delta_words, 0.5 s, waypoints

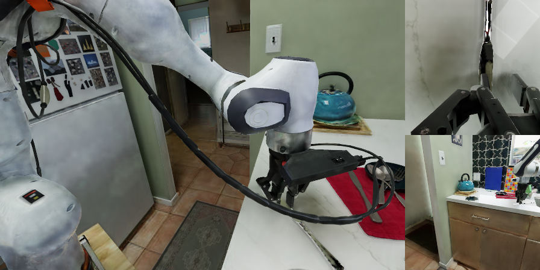R 167 385 381, 2 100 1, -98 2 -22, 34. Camera 410, -4 42 91, 100 10 0

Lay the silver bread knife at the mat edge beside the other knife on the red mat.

R right 29 up 19 near 66 tipleft 1 open 1
